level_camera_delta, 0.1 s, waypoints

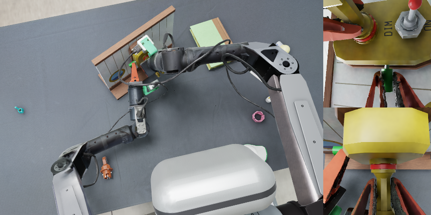R -36 834 394, -31 85 42, 78 -2 63, 14. L -106 862 393, -10 -19 98, -14 97 17, 11. Camera 1029, 0 96 27, 100 0 0

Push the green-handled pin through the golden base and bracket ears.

R500500500500499500486 L510501503500502500489
